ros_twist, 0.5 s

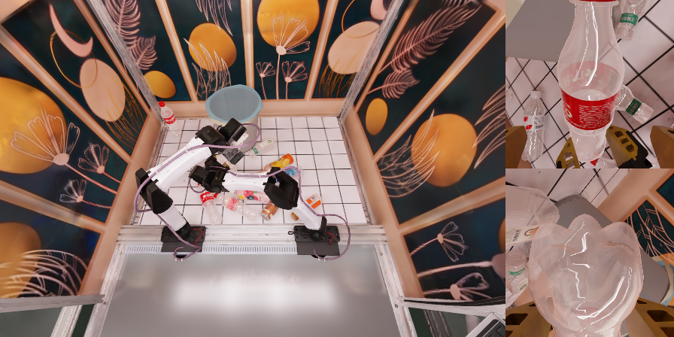R 309 143 163, 93 0 -38, 28 69 67, 50. L 315 85 254, 57 3 -82, -58 -69 -43, 93. Camera -211 -42 954, 51 3 -86, 0 -100 -3

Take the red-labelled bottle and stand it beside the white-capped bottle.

right_twist: {linear: {x: 0.000, y: 0.000, z: 0.000}, angular: {x: 0.00, y: 0.00, z: 0.00}}
right_gripper: {position: 0.045}
left_twist: {linear: {x: 0.082, y: -0.034, z: -0.116}, angular: {x: -0.02, y: -0.01, z: -0.12}}
left_gripper: {position: 0.094}
